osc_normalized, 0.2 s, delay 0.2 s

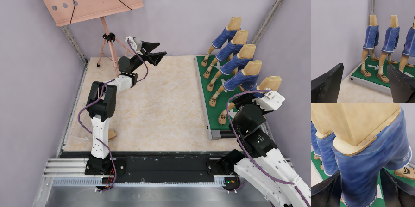R 230 -356 289, 77 -64 -2, -62 -74 -25, 59. L 523 17 303, 40 -80 45, -90 -44 1, 69. Camera -117 19 860, 50 3 -87, 0 -100 -4

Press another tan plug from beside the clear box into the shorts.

[0.012, 0.000, -0.037, -0.015, 0.032, 0.003, 0.61, 0.012, 0.006, -0.006, 0.002, -0.007, 0.004, -0.49]
